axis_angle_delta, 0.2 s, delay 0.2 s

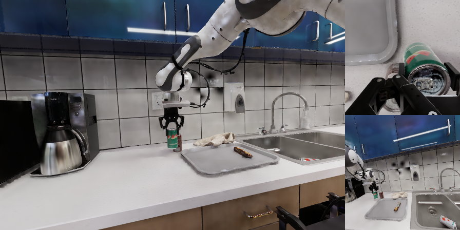R 667 261 125, 0 -1 -100, 1 100 -1, 58. Camera -58 426 282, 97 -23 -7, -23 -97 -4

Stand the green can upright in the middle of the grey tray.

position: -2.0 -4.4 0.6; rotation: -0.11 0.49 -0.86 0.8; gripper: 1.8
